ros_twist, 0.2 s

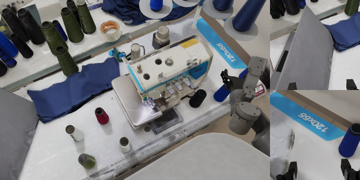R 298 -461 158, 61 -62 -50, -71 -71 1, 65. L 354 438 310, 73 -31 -61, -38 -93 2, 72. Camera 123 49 882, 36 -18 -91, -45 -89 0

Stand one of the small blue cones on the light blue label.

right_twist: {linear: {x: -0.069, y: 0.069, z: -0.058}, angular: {x: -0.48, y: -0.43, z: -0.49}}
right_gripper: {position: 0.064}
left_twist: {linear: {x: 0.000, y: 0.000, z: 0.000}, angular: {x: 0.00, y: 0.00, z: 0.00}}
left_gripper: {position: 0.072}
